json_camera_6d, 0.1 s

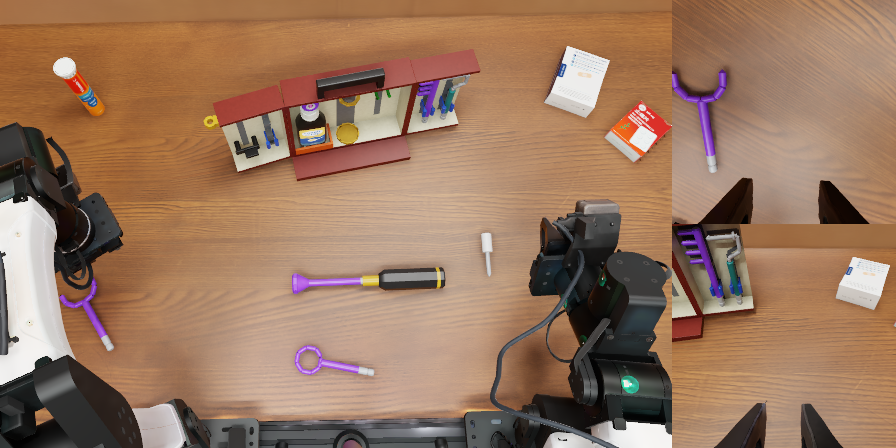R 290 5 759, -4 -67 74, 100 -4 2, 20. L -328 34 792, -2 25 97, 84 -52 15, 33. Camera 919, 0 -32 -95
{"right": {"position": [0.290, 0.005, 0.759], "rotation": [-0.020, -0.737, -0.676, 0.999, -0.043, 0.017], "gripper": 0.020}, "left": {"position": [-0.328, 0.034, 0.792], "rotation": [-0.539, -0.819, 0.197, 0.842, -0.516, 0.155], "gripper": 0.033}}

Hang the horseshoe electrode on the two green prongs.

{"right": {"position": [0.291, 0.005, 0.758], "rotation": [-0.021, -0.738, -0.675, 0.999, -0.042, 0.014], "gripper": 0.020}, "left": {"position": [-0.372, 0.083, 0.823], "rotation": [-0.537, -0.773, 0.338, 0.843, -0.507, 0.179], "gripper": 0.032}}
